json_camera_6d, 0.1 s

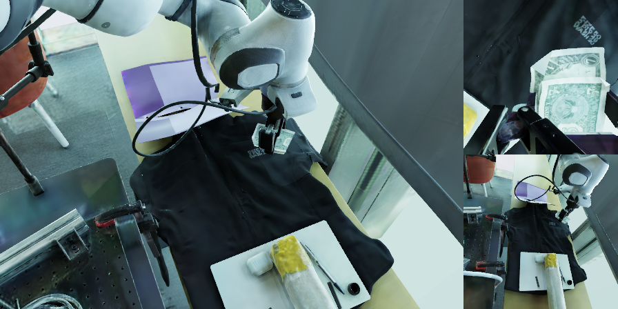R 99 -34 879, 1 59 81, 41 -74 53, 71. Camera 862, 0 -59 -81
{"arm": {"position": [0.099, -0.034, 0.879], "rotation": [-0.912, -0.329, 0.246, 0.411, -0.738, 0.535], "gripper": 0.071}}

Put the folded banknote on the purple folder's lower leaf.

{"arm": {"position": [0.066, -0.062, 0.884], "rotation": [-0.950, -0.251, 0.186, 0.313, -0.781, 0.540], "gripper": 0.049}}
